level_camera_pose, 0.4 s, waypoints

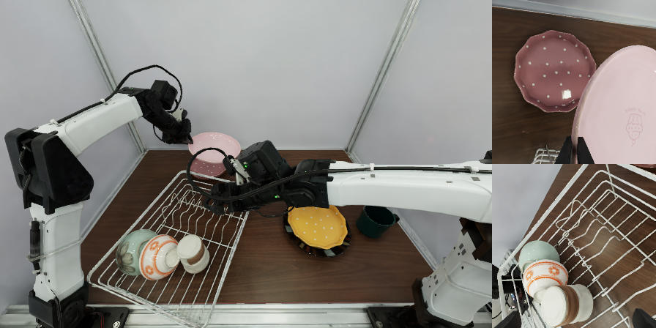R -65 379 302, -74 61 27, 65 56 52, 87. L -214 369 585, 31 83 47, 95 -32 -6, 4. Camera 582, 0 63 77, 100 0 0
R484595325426561527565556552087 L447592396531583547595468494004

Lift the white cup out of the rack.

R481604317431565532564533570088 L443606406529581551591460511000
